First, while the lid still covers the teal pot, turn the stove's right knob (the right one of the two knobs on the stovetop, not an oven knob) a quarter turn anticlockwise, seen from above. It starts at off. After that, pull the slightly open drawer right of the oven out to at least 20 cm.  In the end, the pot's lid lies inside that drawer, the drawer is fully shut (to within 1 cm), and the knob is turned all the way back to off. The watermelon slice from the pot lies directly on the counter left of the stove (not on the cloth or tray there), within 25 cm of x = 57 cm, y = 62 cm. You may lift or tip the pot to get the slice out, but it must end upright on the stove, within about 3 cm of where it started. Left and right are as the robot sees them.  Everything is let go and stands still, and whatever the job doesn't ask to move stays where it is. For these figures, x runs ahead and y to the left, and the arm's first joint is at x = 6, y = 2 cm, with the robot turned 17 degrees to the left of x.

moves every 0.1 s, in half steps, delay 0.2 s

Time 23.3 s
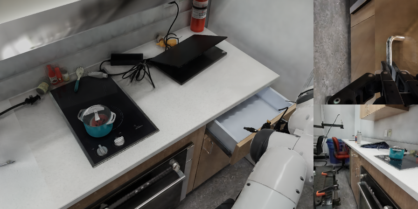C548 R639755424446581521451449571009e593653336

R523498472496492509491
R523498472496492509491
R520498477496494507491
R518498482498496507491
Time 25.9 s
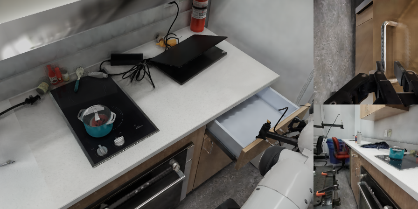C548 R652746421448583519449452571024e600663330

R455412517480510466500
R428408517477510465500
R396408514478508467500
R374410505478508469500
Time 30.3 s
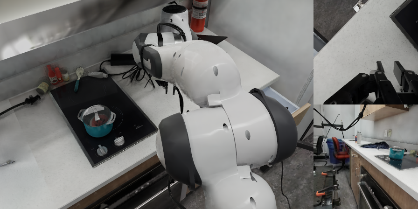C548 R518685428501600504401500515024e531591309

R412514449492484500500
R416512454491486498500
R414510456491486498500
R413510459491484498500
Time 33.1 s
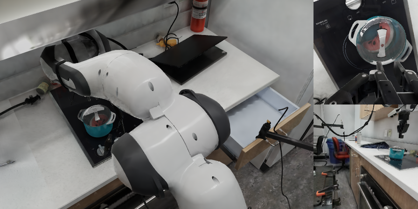C548 R445683418497600505404498474024e511600314

R510518470490498493500
R512518469488498493500
R509516474490498495500
R508510483493498496500
R504504491
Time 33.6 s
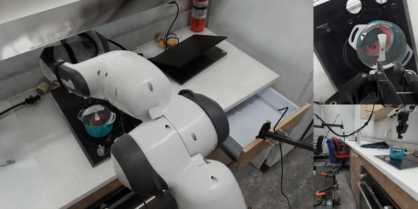C548 R446684416498600503404499473024e511601314

R503500497
hold
hold
hold
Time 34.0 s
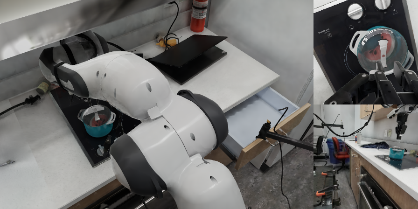C548 R447685414500600500404500473024e510601314

hold
hold
hold
hold
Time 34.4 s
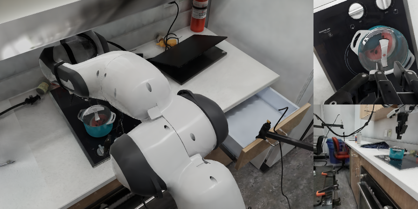C548 R447685414501600500404501473024e510601314

hold
hold
hold
R499524498500500500506
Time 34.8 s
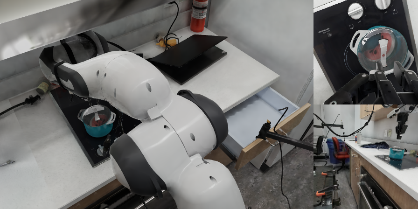C548 R447685414500600500404500473024e510601314

R499544498500500500506
R499544498
R498550499
R496546501
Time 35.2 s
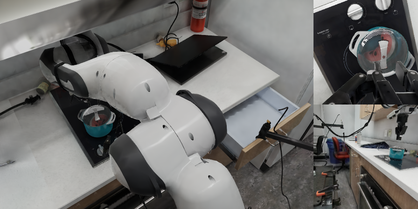C548 R447687414501600499404500473030e510602314

R498542501
R498534501505500503500
R500528500505500503500
R500524500505500503500
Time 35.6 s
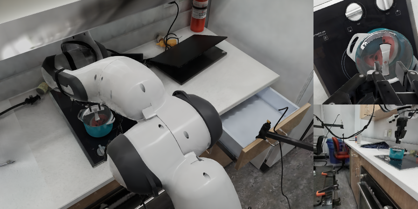C548 R447693414502600498404501473030e508603316

R500524500506500505500
R500524500506500505500
R499526498
R499526498
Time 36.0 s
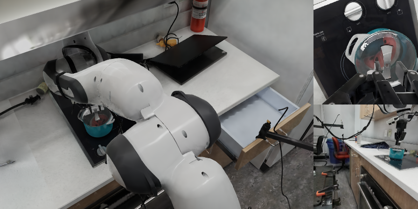C548 R447697414501600498404501473030e508604316

R498520499
R498512499
R498508499
R498504499
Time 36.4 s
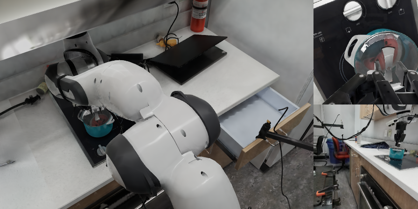C548 R447700414501600498404501473030e508604316

R498504499
R498504499
R501504496
R503500495
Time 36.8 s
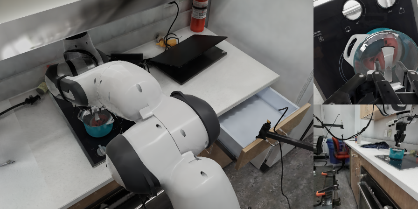C548 R446700414501600499404501473030e508604316

R502500493
R502500493
R502500493
R503500495
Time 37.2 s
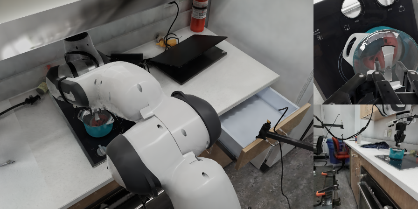C548 R446700415500600501404500473030e508604316

hold
hold
hold
hold
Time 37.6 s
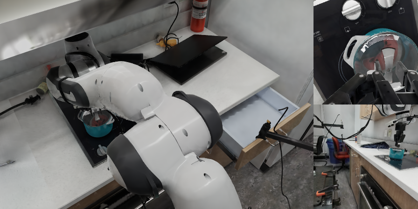C548 R447700414500600500404500473030e509603315

hold
R498500501499500498470
R498500501499500498470
R499500502499500498474
R501498504499502498484
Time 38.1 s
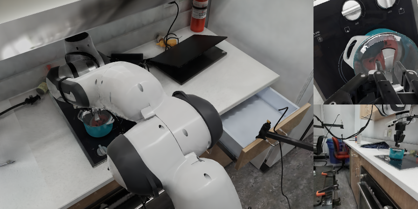C548 R447700414500600500404500473026e509603315

R501484504499502498488
R501472504499502498488
R501442504499502498488
R503416503
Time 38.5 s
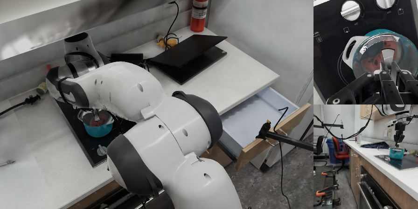C548 R446700413500600500404500472012e509603315

R505426503
R507446502
R509472504
R507490504
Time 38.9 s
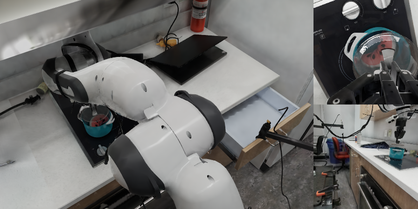C548 R445693413499600500404499472012e509602314

R506496505
R504498505
R502500506
R499500504
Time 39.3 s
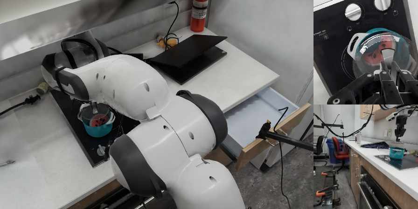C548 R446690413500600500404500472012e510601314

R497502505
R497504503
R497504503
R498502501
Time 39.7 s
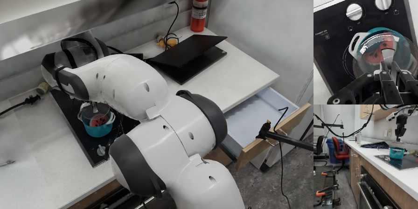C548 R447689413500600500404500473012e510601314

hold
hold
hold
hold
